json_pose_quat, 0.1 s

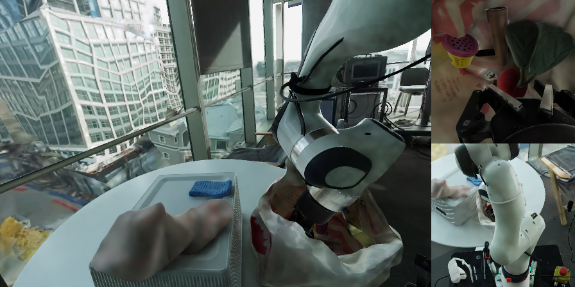R 450 84 47, 44 20 -87, -48 88 -4, 88. Camera 177 438 475, 79 -51 -33, -57 -81 -11
{"arm": {"position": [0.450, 0.084, 0.047], "rotation": [0.246, -0.244, 0.937, 0.045], "gripper": 0.088}}

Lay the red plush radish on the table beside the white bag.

{"arm": {"position": [0.468, 0.088, 0.032], "rotation": [0.258, -0.257, 0.930, 0.045]}}
